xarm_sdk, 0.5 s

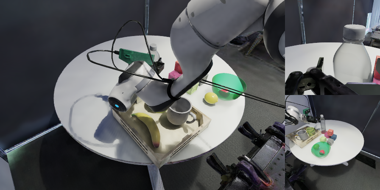R 741 41 169, 52 -85 -6, -85 -52 0, 88. Camera 218 496 606, 56 -44 -70, -61 -79 0
arm.set_servo_cartesian([740.6, 41.0, 169.4, 178.6, -86.6, -57.2])
arm.set_gripper_position(850)

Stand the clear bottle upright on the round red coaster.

arm.set_servo_cartesian([702.5, 95.0, 248.8, 171.9, -86.1, -50.4])
